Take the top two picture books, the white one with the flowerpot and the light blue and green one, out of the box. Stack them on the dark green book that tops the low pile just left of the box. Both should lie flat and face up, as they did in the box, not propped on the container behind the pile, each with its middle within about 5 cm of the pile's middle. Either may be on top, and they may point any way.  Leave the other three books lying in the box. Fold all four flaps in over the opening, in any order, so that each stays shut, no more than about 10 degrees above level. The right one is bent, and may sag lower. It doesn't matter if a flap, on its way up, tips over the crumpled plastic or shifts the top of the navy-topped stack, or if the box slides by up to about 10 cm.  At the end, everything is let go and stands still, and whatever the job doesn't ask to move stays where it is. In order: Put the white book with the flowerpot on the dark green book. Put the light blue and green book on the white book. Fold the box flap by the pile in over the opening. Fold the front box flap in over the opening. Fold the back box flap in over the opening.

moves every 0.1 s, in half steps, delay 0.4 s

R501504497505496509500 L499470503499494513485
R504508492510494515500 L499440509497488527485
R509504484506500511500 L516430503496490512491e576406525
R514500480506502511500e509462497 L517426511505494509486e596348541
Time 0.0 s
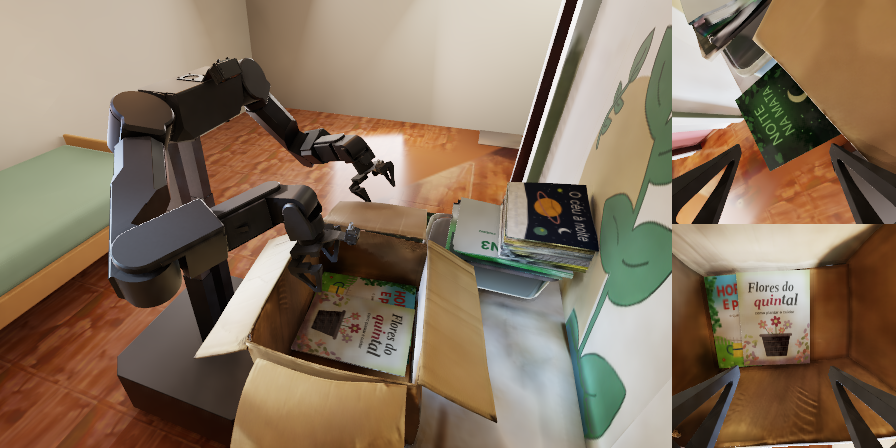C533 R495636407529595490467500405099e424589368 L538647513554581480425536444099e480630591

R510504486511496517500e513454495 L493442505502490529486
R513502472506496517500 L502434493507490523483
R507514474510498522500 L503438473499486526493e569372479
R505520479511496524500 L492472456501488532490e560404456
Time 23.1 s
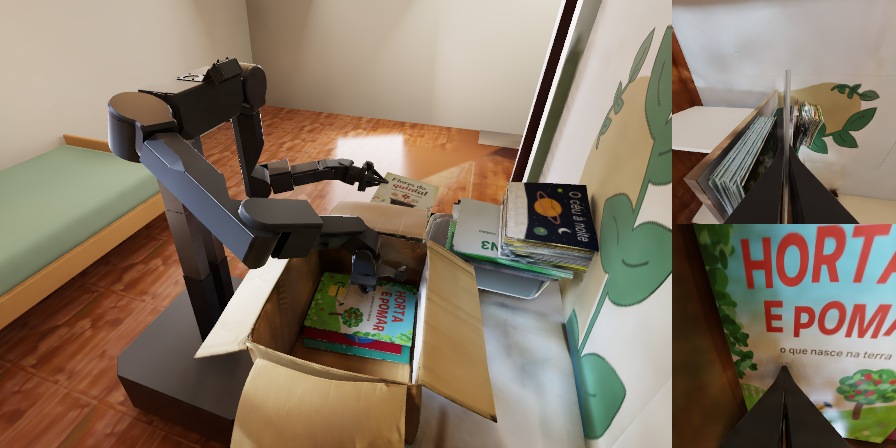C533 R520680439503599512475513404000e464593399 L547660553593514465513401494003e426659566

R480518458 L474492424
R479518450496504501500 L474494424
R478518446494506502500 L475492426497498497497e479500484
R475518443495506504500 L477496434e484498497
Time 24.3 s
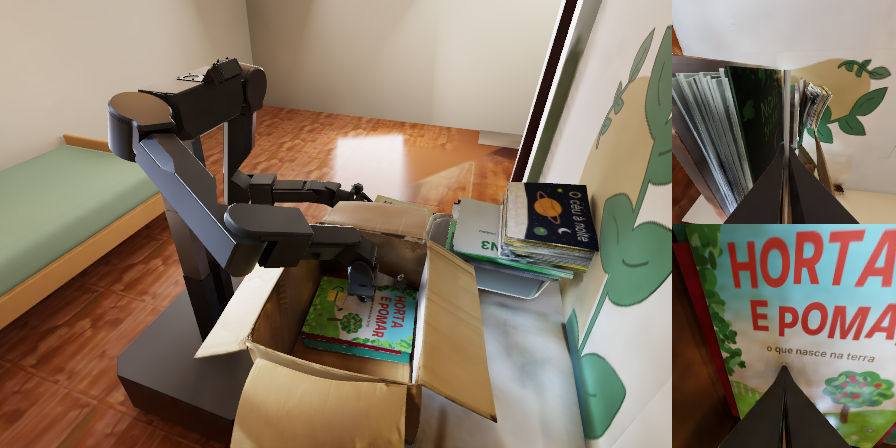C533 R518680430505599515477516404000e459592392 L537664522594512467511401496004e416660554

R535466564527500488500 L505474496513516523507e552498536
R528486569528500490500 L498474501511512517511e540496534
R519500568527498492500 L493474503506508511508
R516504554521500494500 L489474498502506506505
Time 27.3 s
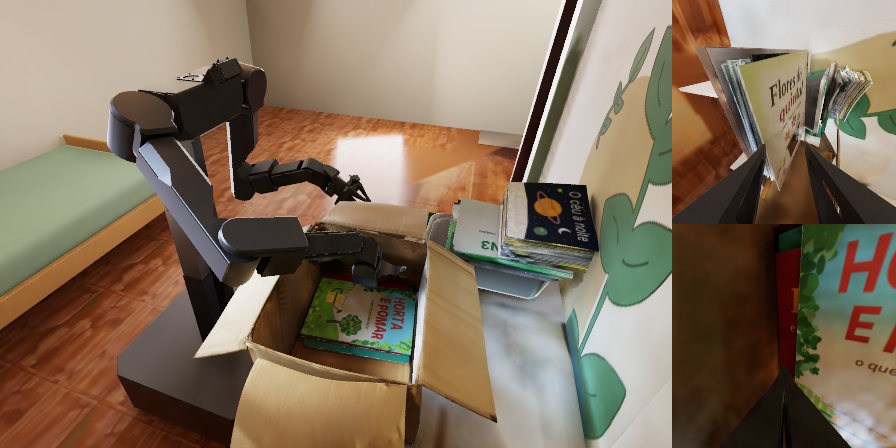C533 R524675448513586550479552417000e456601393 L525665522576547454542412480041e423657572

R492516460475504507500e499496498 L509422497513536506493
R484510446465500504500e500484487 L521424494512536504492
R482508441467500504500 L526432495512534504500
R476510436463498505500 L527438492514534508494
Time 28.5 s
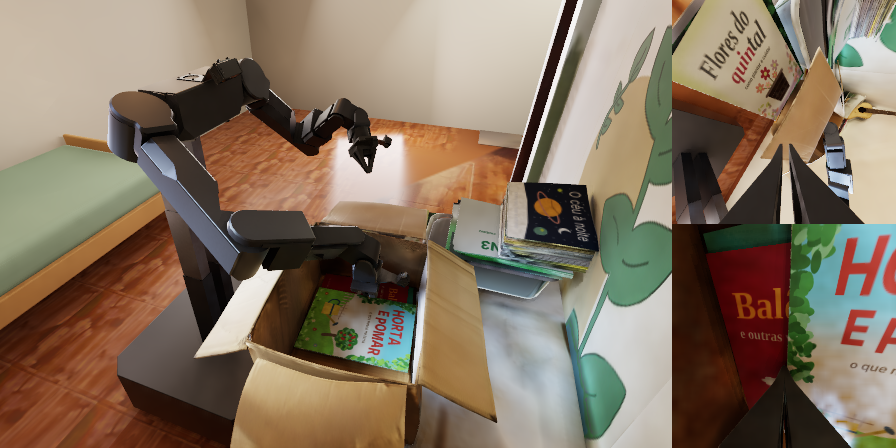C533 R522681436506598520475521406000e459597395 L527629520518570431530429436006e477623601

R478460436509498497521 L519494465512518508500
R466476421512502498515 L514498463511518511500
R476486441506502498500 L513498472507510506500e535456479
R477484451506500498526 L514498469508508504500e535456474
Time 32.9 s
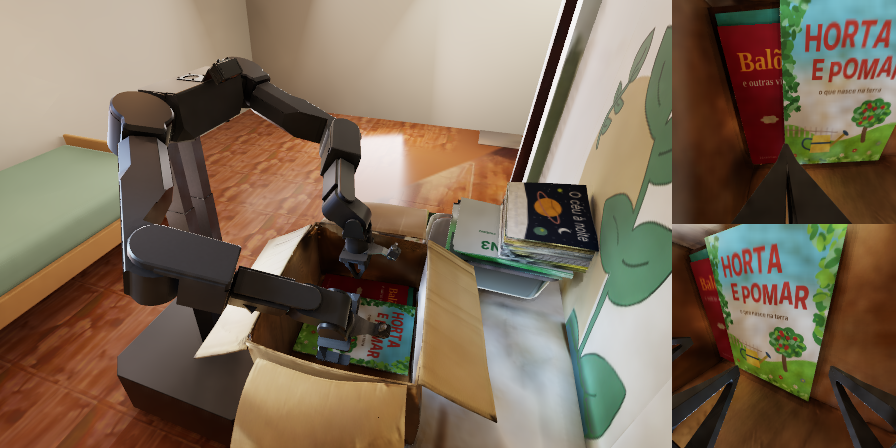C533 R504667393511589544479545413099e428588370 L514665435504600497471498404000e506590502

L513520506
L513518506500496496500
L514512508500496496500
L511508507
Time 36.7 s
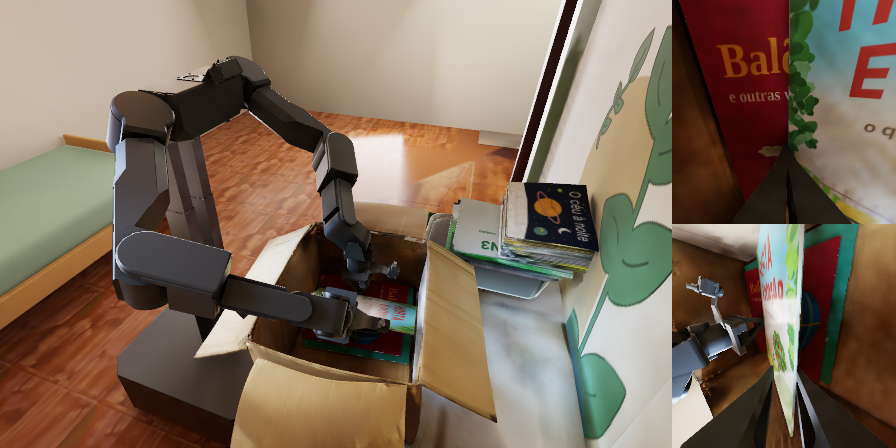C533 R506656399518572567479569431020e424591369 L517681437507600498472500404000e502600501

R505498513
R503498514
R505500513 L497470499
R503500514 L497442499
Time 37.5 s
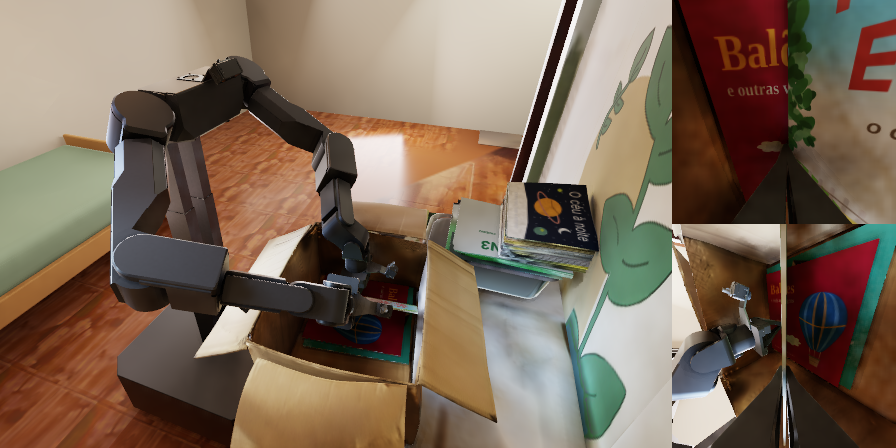C533 R507651404520567571482574435003e423593369 L514680437506600499471501404000e502600501

R491418471505500496498 L520372501487500499500
R497398465505504492498 L525356497478500498500
R501386468507504489498 L521364511471500502500
R498390477509500490498 L519372516466502506500
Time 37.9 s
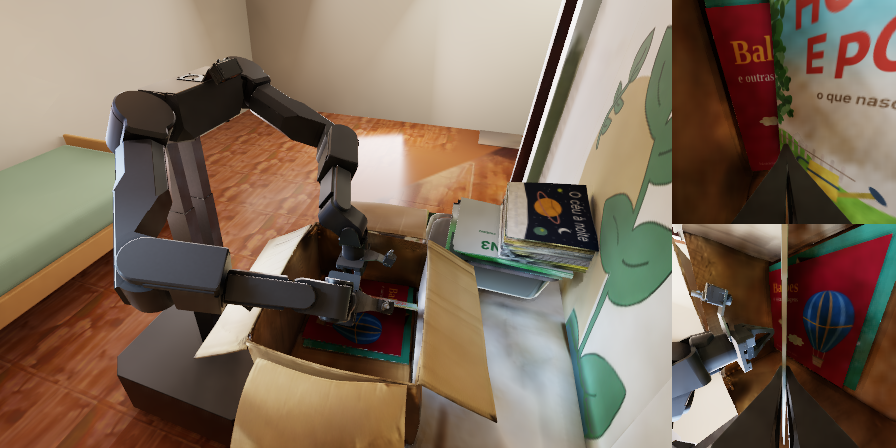C533 R507649406517567573482575436003e422594369 L512668437504600499471501404000e506593503

R496396482510500492498e477486489 L521382526462502508500
R497398482508502493498e478492491 L527390537461502504500
R499408492509504490498 L533412554462502506514
R496426500509502490498 L537430565460502506509
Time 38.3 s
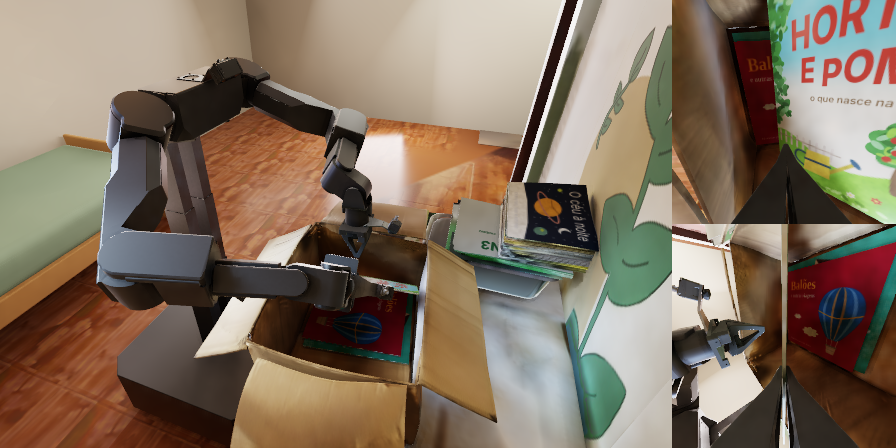C533 R505631404518560578484580442003e419589367 L514642437500598482470483406000e513585516

R495440510509500490498 L541460575465500509516
R499450515508502488498 L540476579471498509507
R499464513505502492498e491524503 L537480565476498505505
R497474520505502492498e492538507 L537478565476500505510
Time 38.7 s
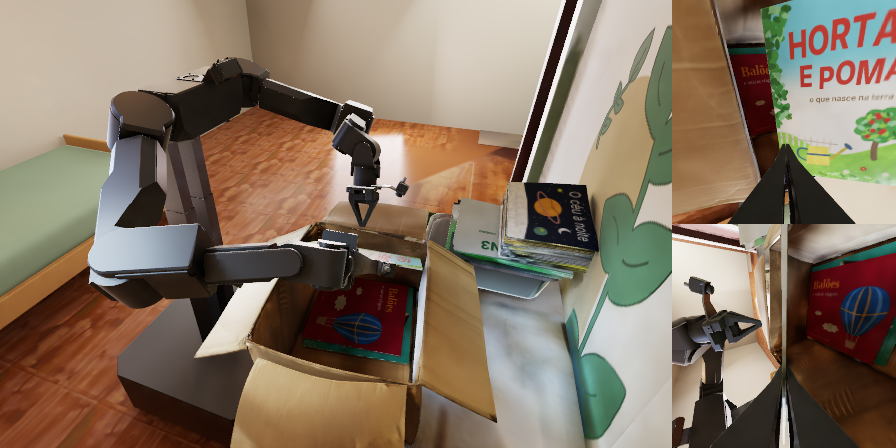C533 R505618405519554582485584448003e417588366 L517626444495591460469461414005e517586533

R503484535511502489498 L538478567474500505509
R501488549512496491498 L543482569476496505506e473536587
R500486545510496492498 L544484571477496507510e469536582
R502484540509500490498e502548516 L541482570474498505510
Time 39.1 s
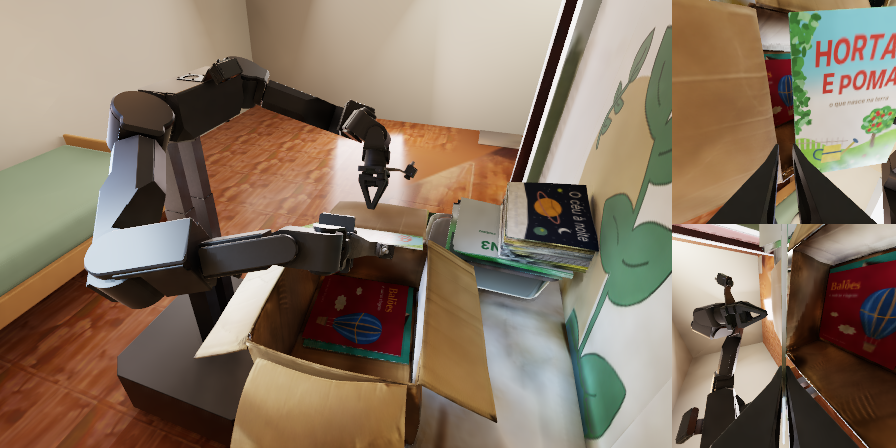C533 R505610408523548585489588453003e415589366 L523623456489581442470442424017e516594555

R499488539507500491498e503556520 L544482571479496506506
R501488549511498489498 L552484577477492507510
R499486549511498489498 L553482572471494509509
R500484534509500490498e506546521 L550492565479492508506
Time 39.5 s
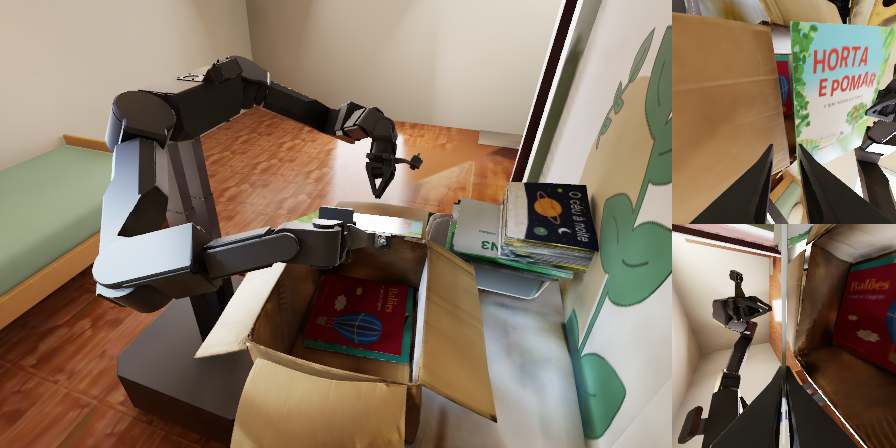C533 R506609416524541588493591460003e416595368 L527620467483569429471428437029e511601570

R501486542509500490498e509560531 L552494564479492508510e465532537
R504486556515500488498 L545482562469498509510e461544527
R500484564514498486498 L546486560466494513508
R500484551513498489498 L539494547471494513500
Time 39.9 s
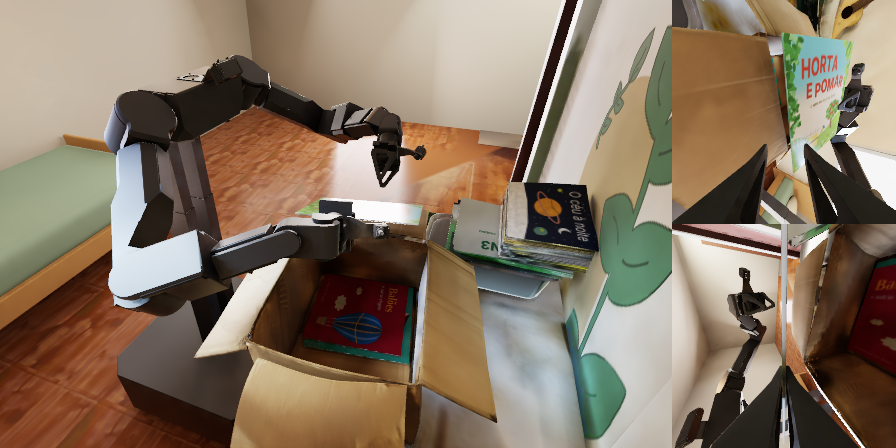C533 R506608426526533591497594466003e417604372 L532617478479553418473416453040e504606583

R500488534510498492498e510554539 L530494536479494508500
R502490527506500493498e512556543 L526496524483494506500e481534494
R503486526510502492498 L520494518485496506500e482536485
R499488520505500492498 L518494508485496506500
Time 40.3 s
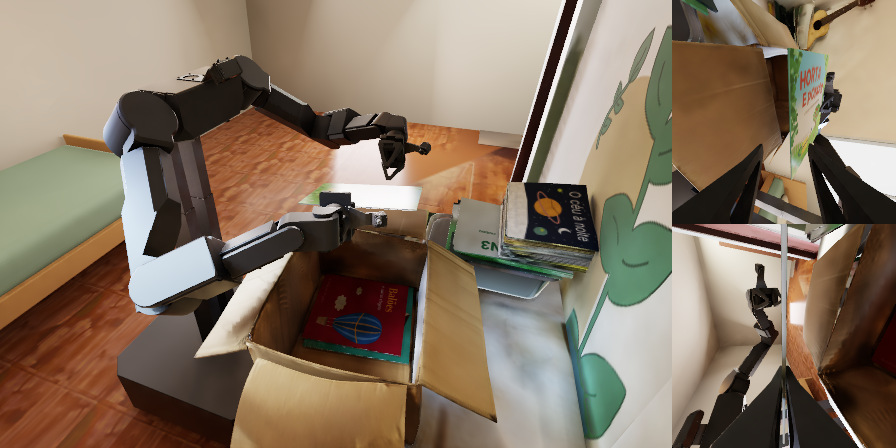C533 R507607437527524593503597475003e419615377 L537614488474533409478407472050e497614588

R501490508504502492498 L515496511489496504500
R501494508502502495498e503528525 L518494513491496503500
R502494510503502497498e504532528 L515496511491498503500
R500490506505502496498 L515496507493498503500e494518485
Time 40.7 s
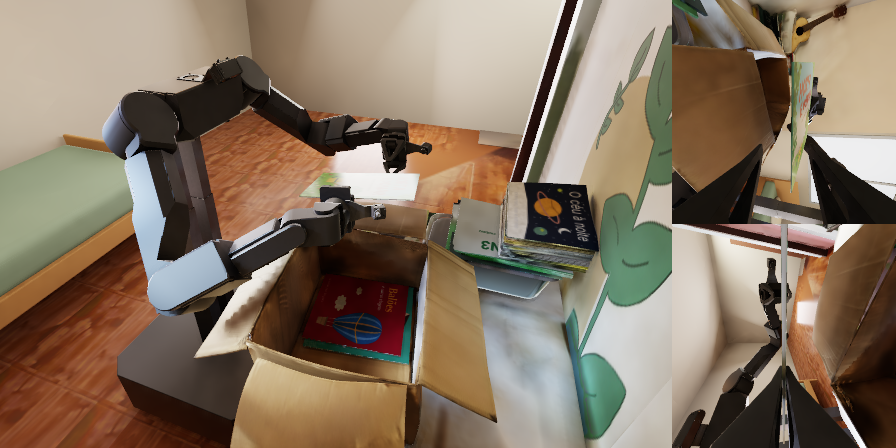C533 R507606445526517595506598481003e422623384 L538613491473521406482403484050e493620587

R499492496 L514494508481498507506e485536476
R500494487 L512490508467498510506
R500496489 L509496512464498513507
R500496489 L511498513467498514500
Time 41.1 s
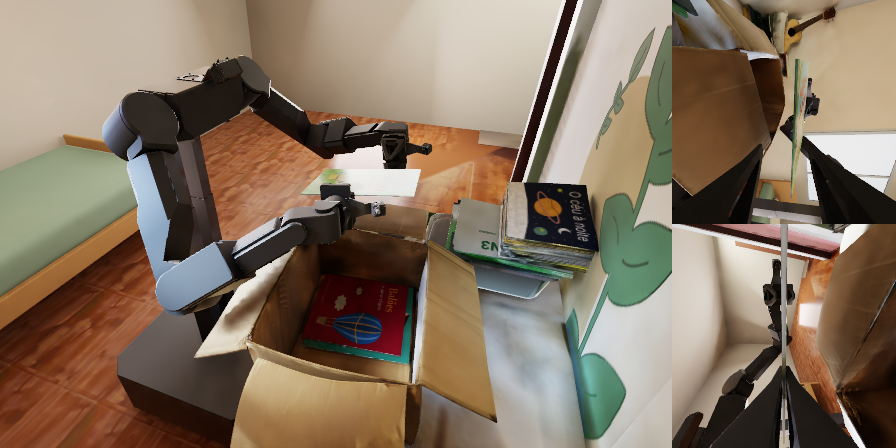C533 R507606449526514595508598483003e423627388 L538612492472514405483402491050e491624585

R501498491e498508507 L514498510480498510500e484532470
R500500494e500508506 L517500506493496505500e493518477
L517496506
R500500504 L514498508
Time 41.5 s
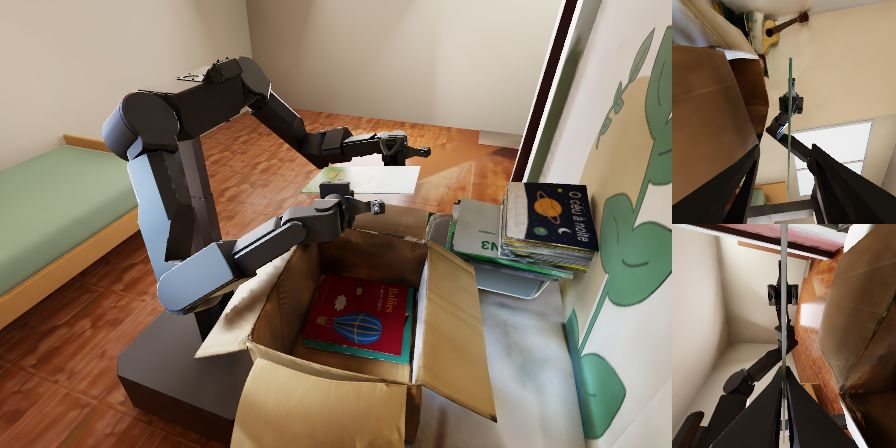C533 R507605448527514595509598483003e423628388 L537610493470490405490402514058e487631581

R500498504 L514500508
L514500508
L511500507
L506498504
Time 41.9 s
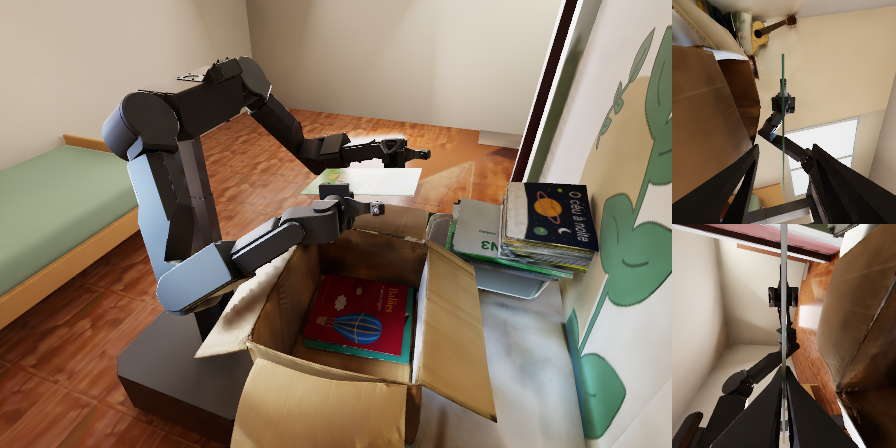C533 R507605446528515595509598482003e423628389 L537610493471486405491402517058e485634578

L503496503
L503498503
L503498501
hold
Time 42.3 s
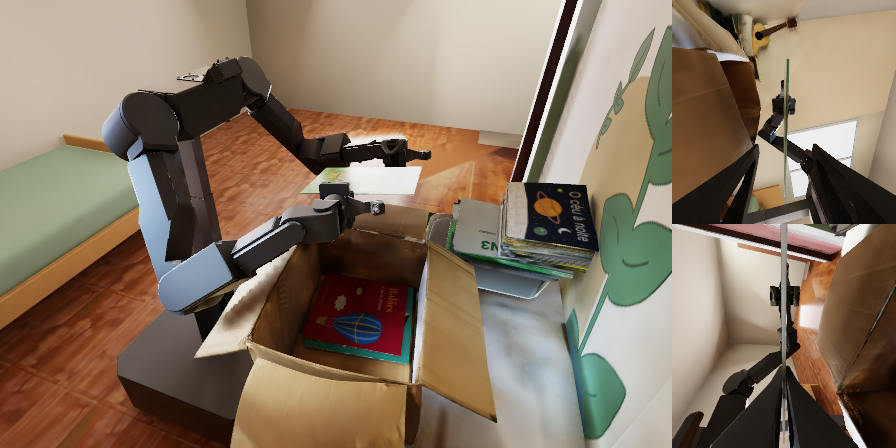C533 R507605447528514595509598483003e423628389 L539611493472486405491402517058e485634578

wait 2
L497494480502500499491
L493490458502502499491
L484484440499504498484
L475484428499506498491e509516443
L471486428499508498485e506518440
L472476431495508498490
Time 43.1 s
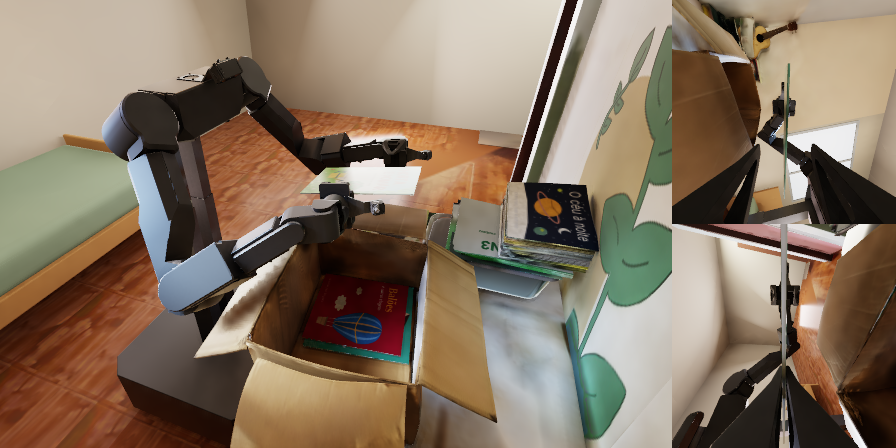C533 R507605447528514595509598483003e423628389 L540610493473486405492402516052e485634577

L483478459496504495464
L484486480498504494471
L484496487499504498484
L485496489
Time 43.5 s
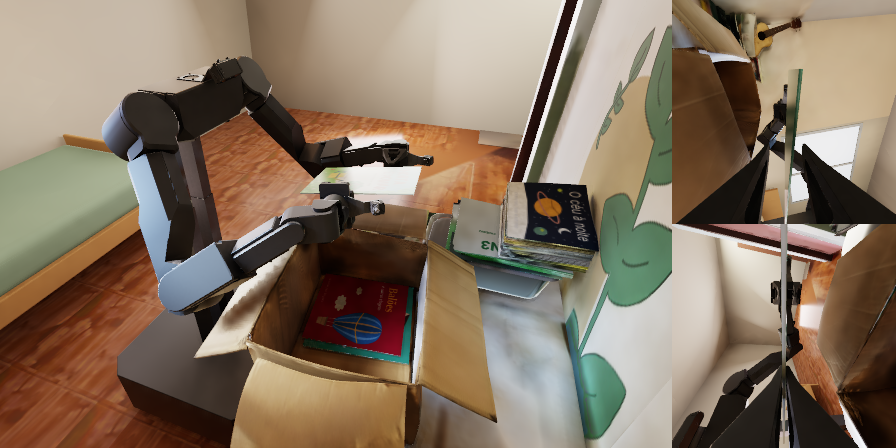C533 R507605447528514595509598483003e423628389 L538609482472487405493401515032e487636570

L485496489
L485496489
R500502500500500500528 L485498489
R501504502500500500528 L488498490
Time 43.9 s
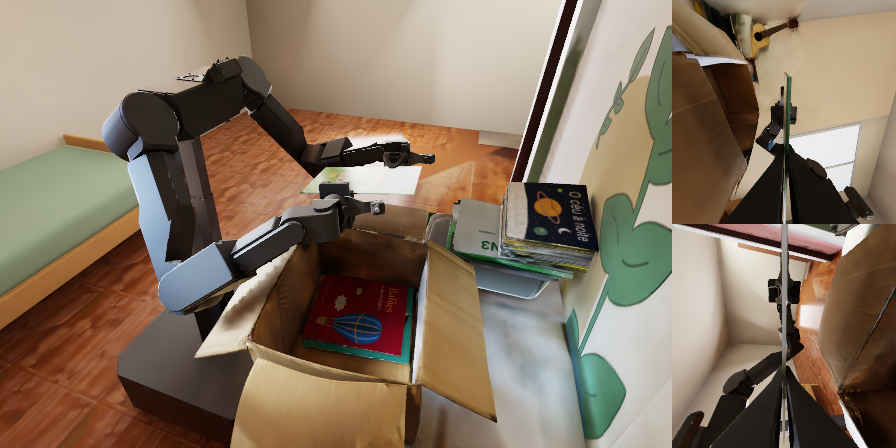C533 R507605447528514595509598483003e423628389 L538607480472487405492402516003e488636567

R501504502500500500521 L490498491
hold
L505500507
L504500505
L503500503
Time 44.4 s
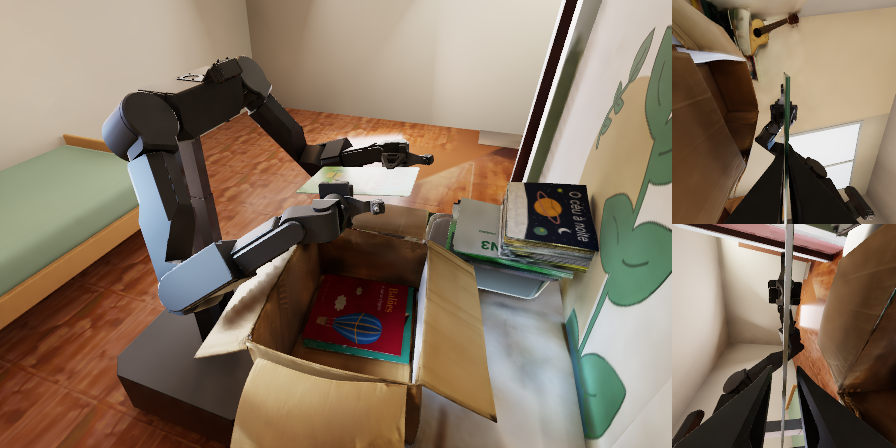C533 R507604447528514595510598483028e423628389 L536607478470486405492402517003e488636566

R491500471501500502511
R483496442501500502511
R480490418499502503507
R477494404499516503507 L505508530503486501497
R472496412503524501506 L508512557503474503497
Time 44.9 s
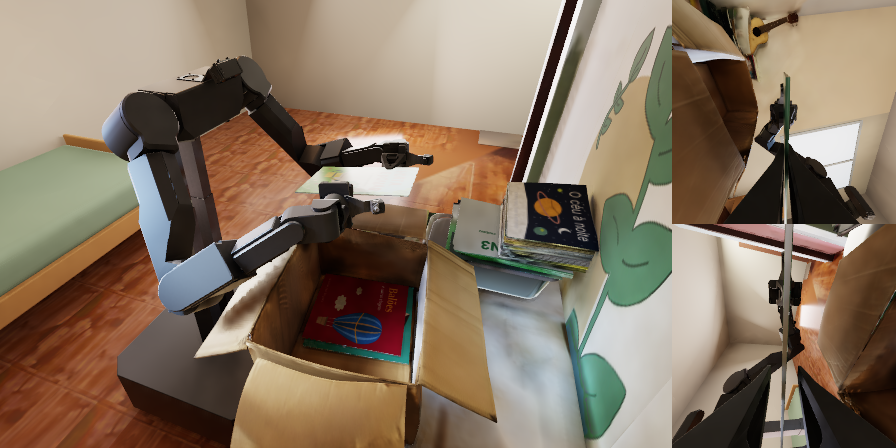C533 R507604447527513595510598483031e422628389 L536607477470486406492402517003e488636566

R468502437503518501500 L503514565503476503497e450526538
R465498445500516500506 L505510564503476503497e449528530
R464490437501520497506e441510496 L504500563499472503497
R464492439499518498500e447512501 L501498553500478500497
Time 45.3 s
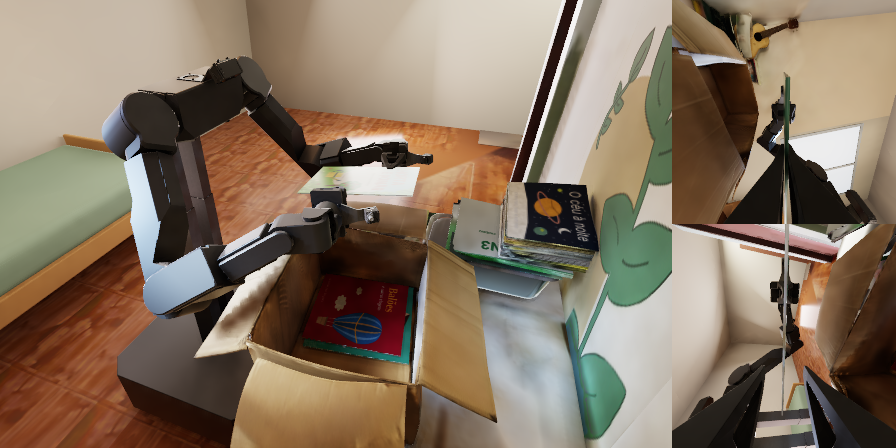C533 R503603435530513594509598484043e416626385 L537607480476487404492402516003e486637568

R465496440502520499507 L501510559503476503497
R462492437502520499507 L507508566503470503497e447524518
R463494441500518500500 L502504561503476501497e452524507
R467494440500518500506e455506504 L503502559499476503497
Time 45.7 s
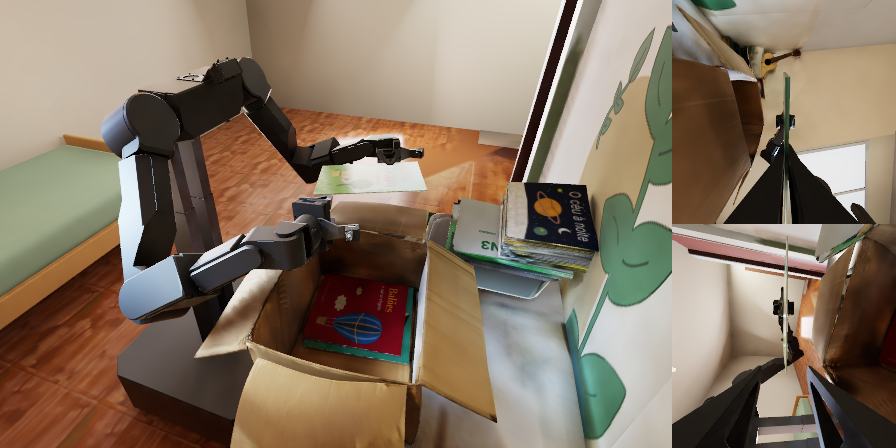C533 R496603422543510590506599486050e403628383 L538611493495489401493401511003e475642576

R462490439501520497506e456512512 L502502557499474503497
R468492444501518497500 L501504555501478502497
R467494446500516500507 L500510558503476503497
R464492437500520500507 L506508568505470502497e454514509
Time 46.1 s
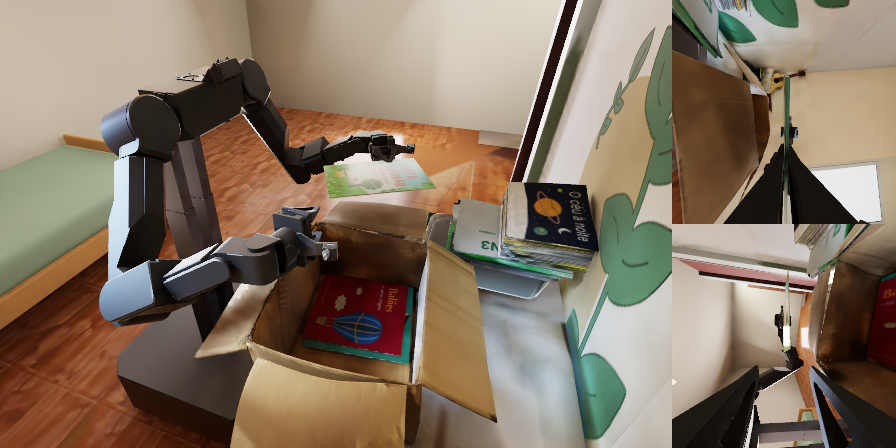C533 R490603413553509584504599487058e394630384 L540613504514493401495400506003e466645580

R462492439500518500500e463506510 L502504561503476501497e459514505
R464492443500518500506e470510516 L503502559501476502497
R464488439503520497506 L503506559501474504497
R468494448504518499500 L501508555501476502497
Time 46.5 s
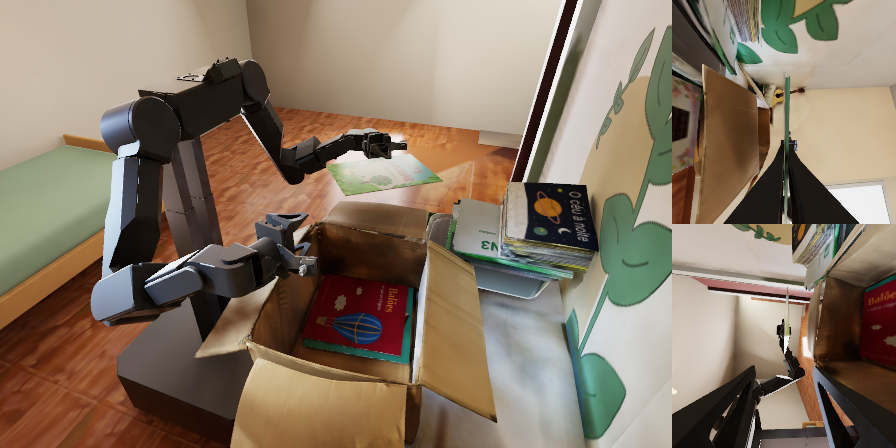C533 R484603402563507577504599488067e387632386 L541616516532496405496400503003e459647583

R466498444502518499507 L502510557501476504497
R464492437502520499506 L504508563503472503497
R467492440502518499500 L502506557503476501497
R466494438503518501506e481502507 L499508556501476504497
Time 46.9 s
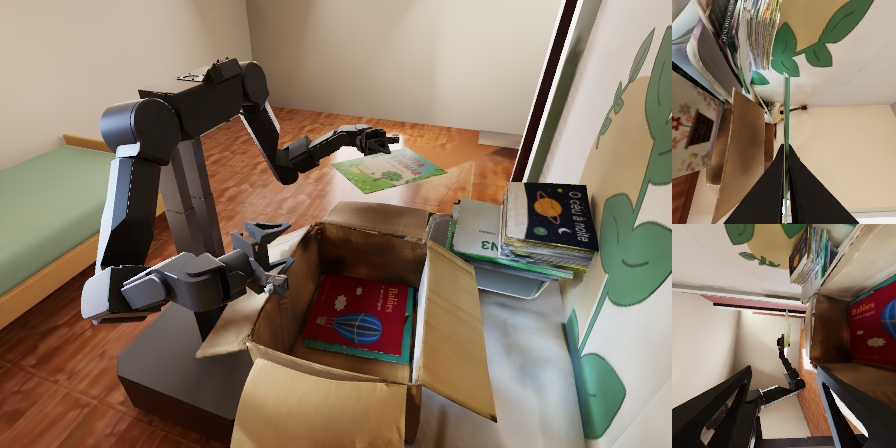C533 R479602393571506570502599489072e380633388 L542617526546498411498400501003e452649585

R462492431503520501506e483504511 L504510563501472504497
R468494437502520499500 L502508557503476501497
R469502439504520500507 L502516552501476504497
R465504434504522500507 L503524554501472504497e471514479
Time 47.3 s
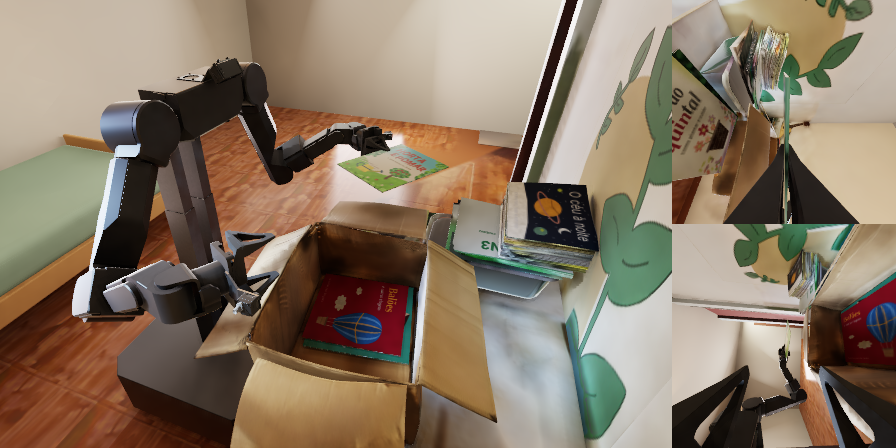C533 R473602384578505562501600490079e375633390 L544619537560502420501400499003e445650587

R468502442504518500500 L499520543501478504497
R470504443504518500506 L500536534500480504497
R466508438502522499506 L504548533503476503497
R473508450503518501500 L503544525500482504497
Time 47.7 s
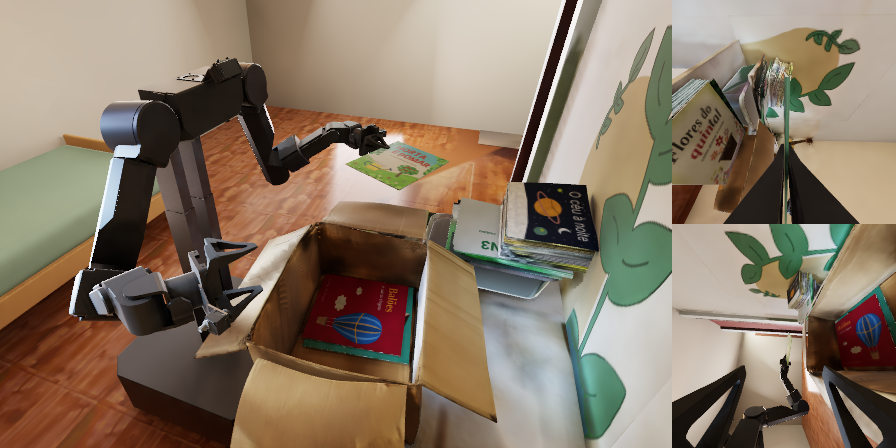C533 R467601373585504552501600492087e372634392 L545622548573505432504400497003e441651586

R478510459504514500507 L502560510498486505497
R480510458502516499506 L507570512501484504497
R476514453503518501500 L504582505499486509497
R477520462504514500500 L503590501498486511497
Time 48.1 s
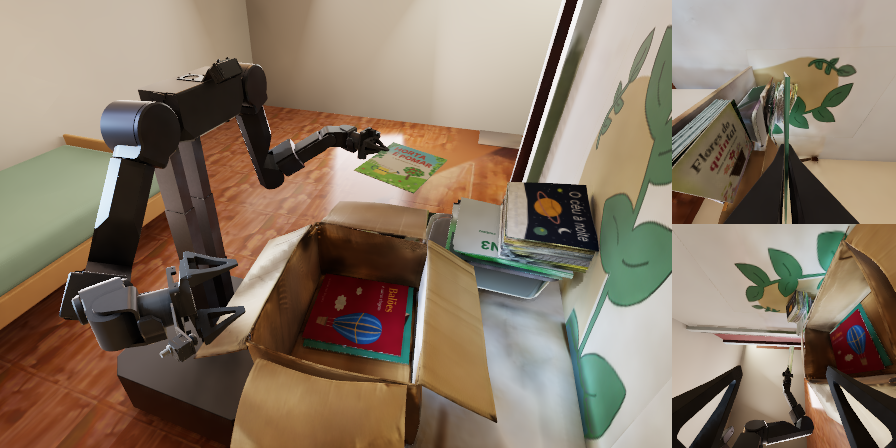C533 R460603362592503540499600494094e368635394 L546629555583508445507400496003e435653582

R480522465504514499500 L505586492498488507497
R482526462506516500500 L503594486498488507497
R482534462506518500500 L494594468499490509497
R482536462504518499500 L486582452497492510497
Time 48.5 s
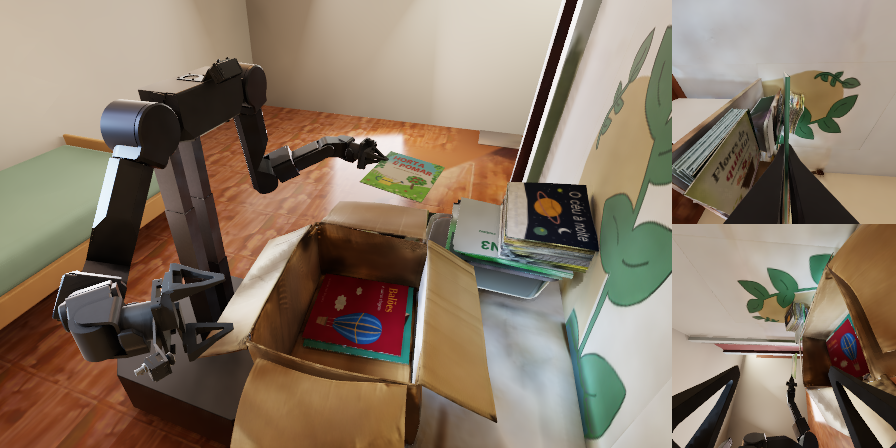C533 R458605357594503533499600495099e366635395 L547638558589509454507400495003e431655577

R483530472504514500500 L486556450496496508497e479512450
R487532477504512500500 L483534442e483510453
R490530478502514499500 L483520436
R489540476506514500500 L476514419
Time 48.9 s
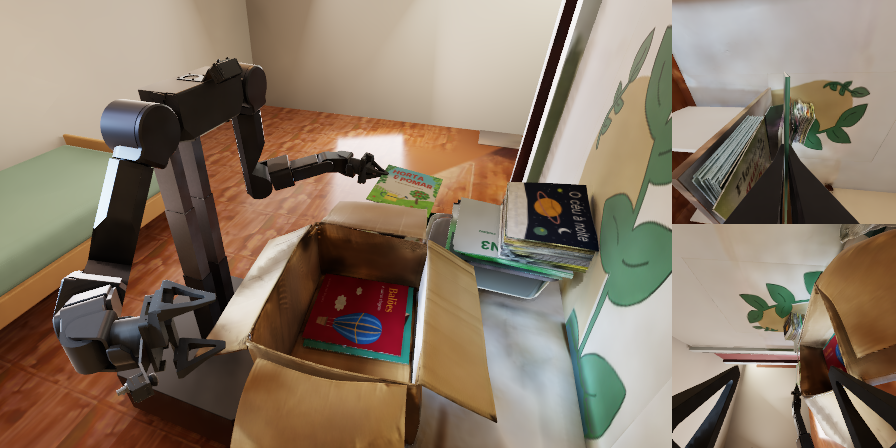C533 R455611350598502522499600496099e365637399 L547653554592511464510401495003e427658569

R492528484506508500500 L481504443
R491528482504510500500 L480500446
R493530481502512499500 L480500441
R491542482504512499500 L474506418e477500479
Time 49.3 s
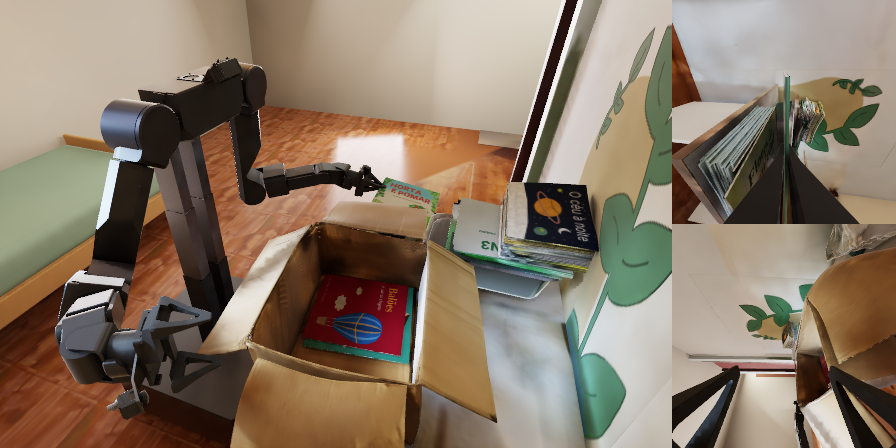C533 R454616347599502515499600497099e365640401 L545659545593514465513401496003e423659562

R490556478506516500500 L473512416e481500488
R488562474506518500500 L475514428499506498497
R489566476506518500500 L483514453
R489568476507520502500 L487524464
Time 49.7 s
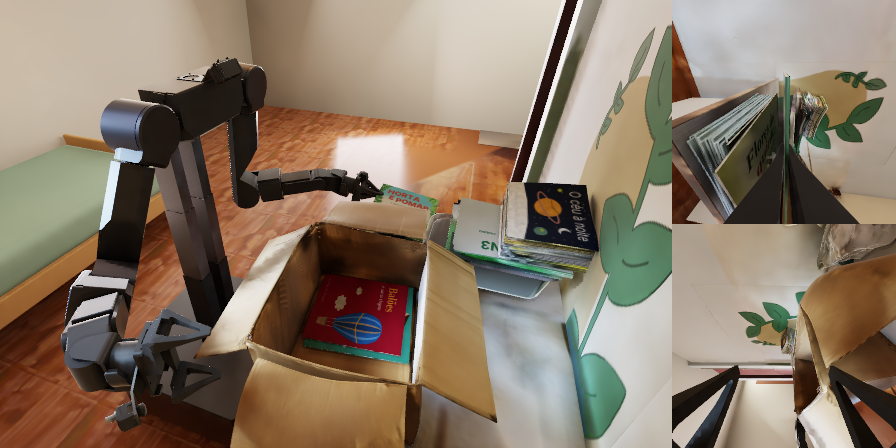C533 R453622345600501508499600499099e366643405 L541661532593513466513401496003e420660556

R488564474506520500500 L492524484500500504517e500498523
R489564476506518500500 L495522491500500504517e503496535
R491544482506512500500 L495514491509512514519
R494518489504504499500 L496514500514514527507
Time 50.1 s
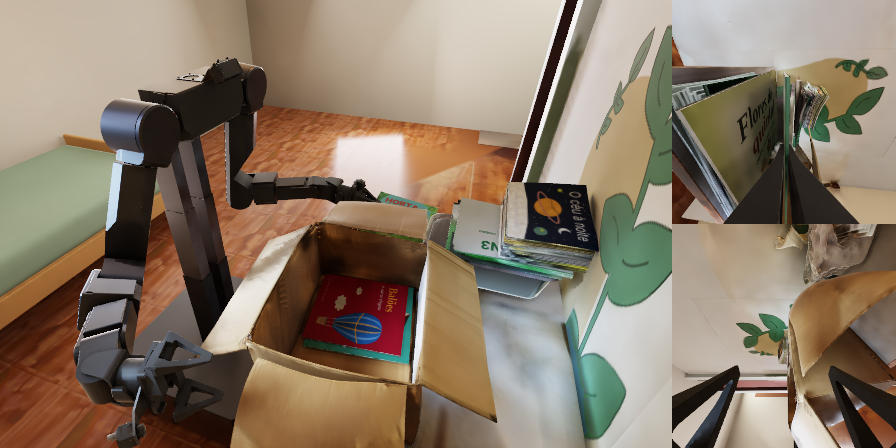C533 R453634341600501496499600501099e368646411 L538661523593510464510401496003e418660555

R495498491 L499490498516516526509
R494496489 L506474498515516522506
R494494489 L500474500513514517511
R496494489 L489474504511512511508
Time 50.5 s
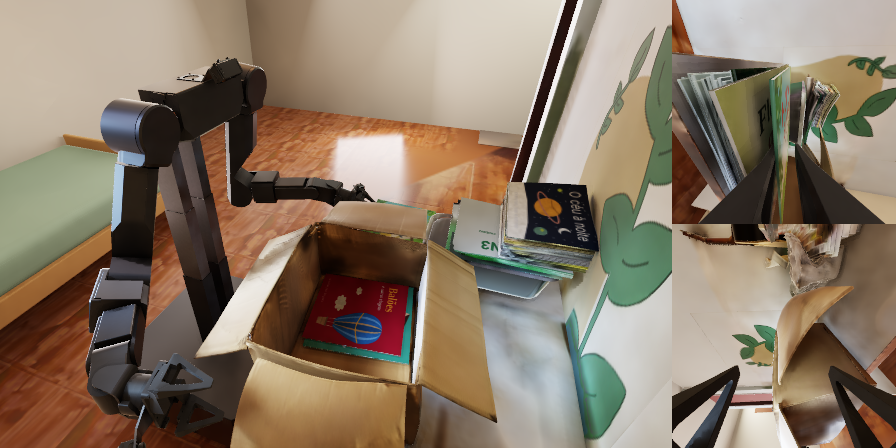C533 R452642339599502489499600504099e369649414 L536667522590521462520402493022e419659559

R498496494 L467476510506506504514
R499496496 L454476515501502497510
R499496496 L458460513495514493523
R501496497 L473444512490526491518
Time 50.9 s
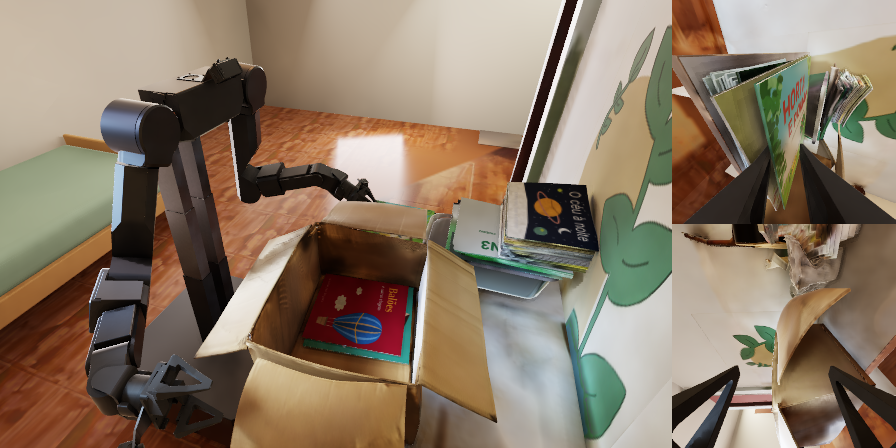C533 R451643339599501488499600504099e369649414 L535666523580541456537409482033e425659565

R501496497 L499446520496516489511
R502496499 L497446520495514487518
L484444502489524487518
L473446502490528485517
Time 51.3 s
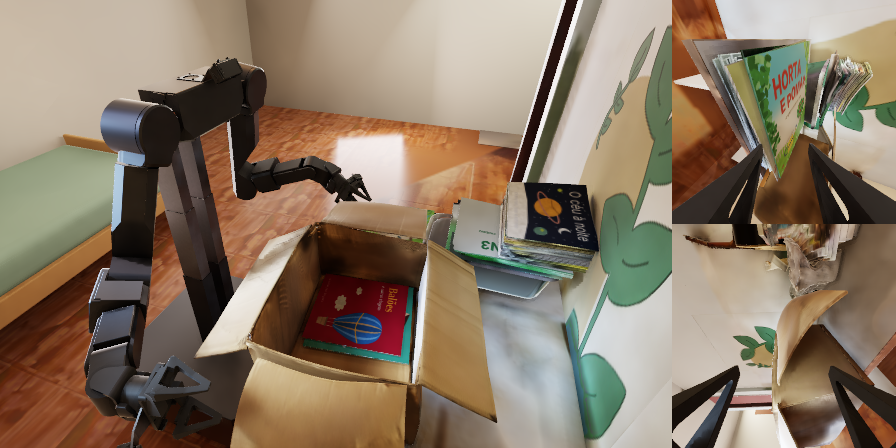C533 R451643338599501488499600504099e369649414 L527661523575540448535408480055e421657570

L462460501491528486508
L448480487489528489510
L444484480491528488506
L444490480492526490509
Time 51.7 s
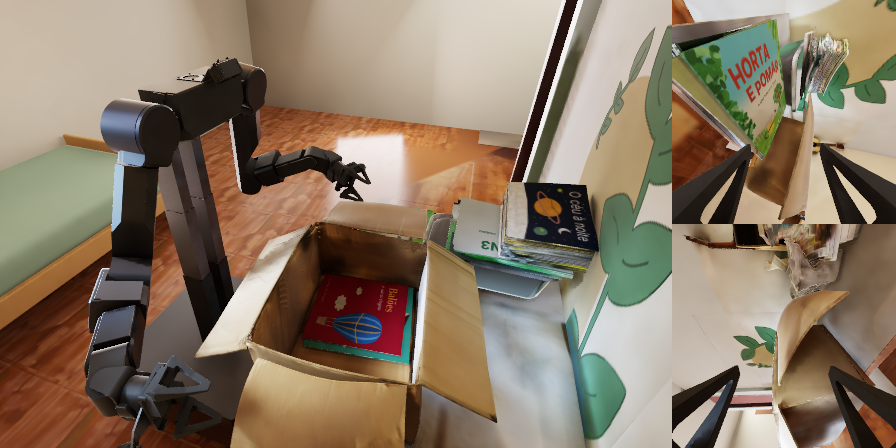C533 R451643338599501488499600504099e369649414 L525648523569528433523404483078e422655578

L451492482493524492506
L460496485493520494500
L477502489497512497500e489498498
L481506490498508501507e490500497
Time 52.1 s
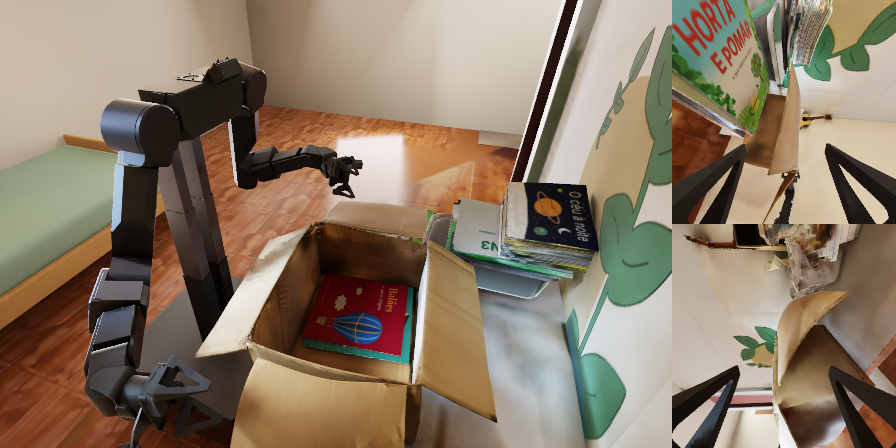C533 R451643338599501488499600504099e369649414 L515642520555516418509401488089e418652583

L481504490496508500507
L479504491496510500500
L479508491496508501500
L482508492496508501500
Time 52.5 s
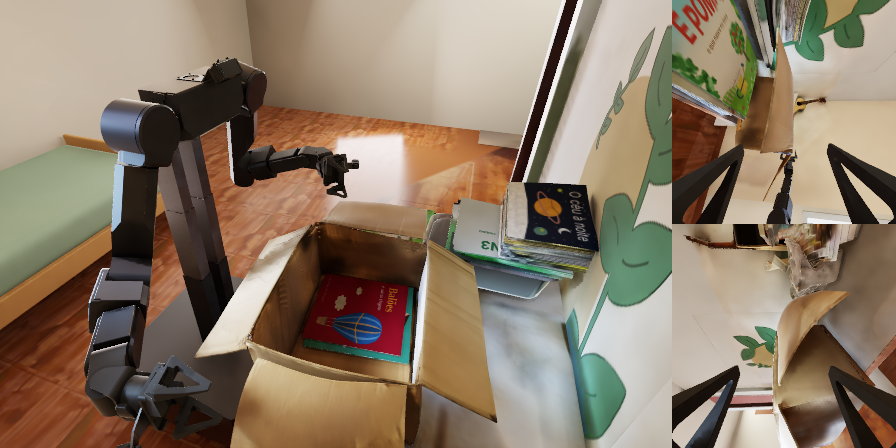C533 R451643338599501488499600504099e369649414 L509639517545509411502400491095e415651585

L481508490496508501500
L484508491496508501500
L485510493496506501500
L492514496
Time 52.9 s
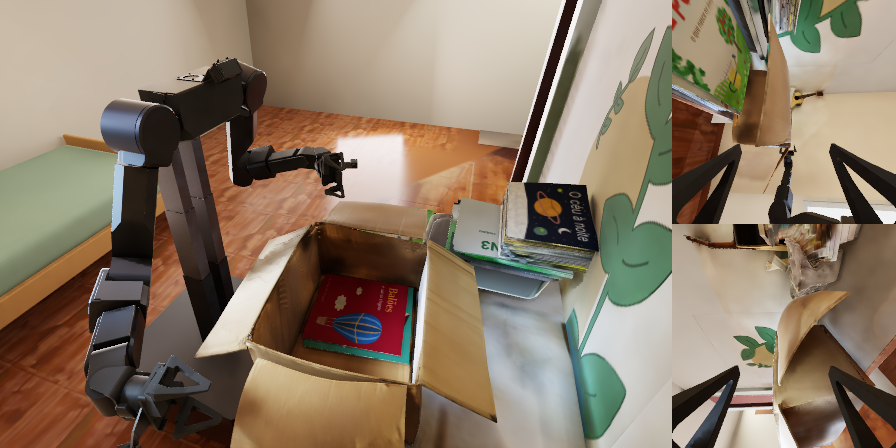C533 R451643338599501488499600504099e369649414 L506638516541506409499400493098e415651585

L495518498500500506500
L497516499500500506500
L497514499
L497514499
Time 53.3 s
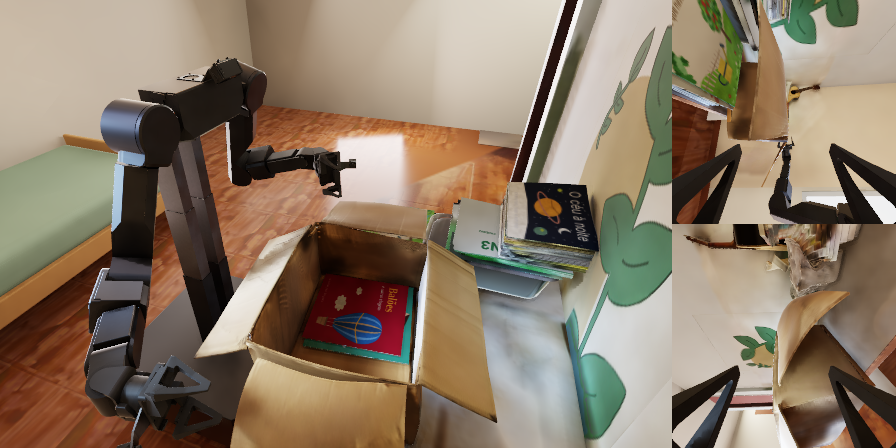C533 R451643338599501488499600504099e369649414 L503636514537503407496400495098e414651586

L497514499
L499512498
L499508498
hold
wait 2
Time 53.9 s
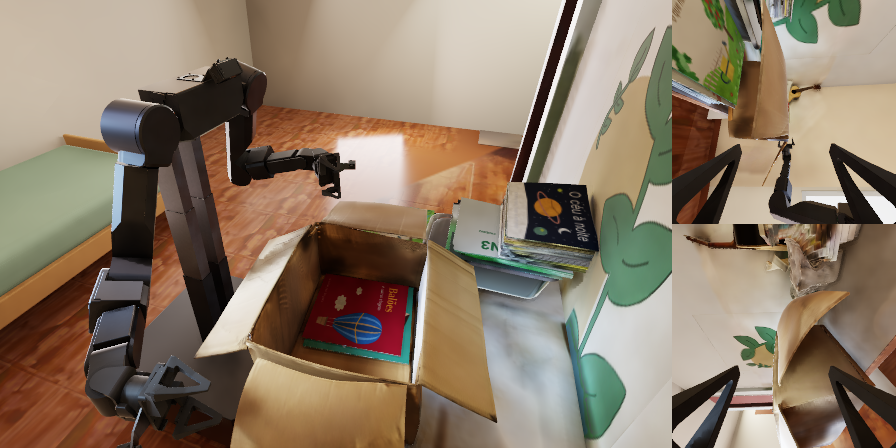C533 R451643338599501488499600504099e369649414 L503638514537504407497400495098e413650586

hold
R524504495500500500491 L509508478500500500491
R548508493500500500491 L517516455500500500491
R566514495503500501484 L522518438497502499484
R564520495503498501490 L528510438497502497490
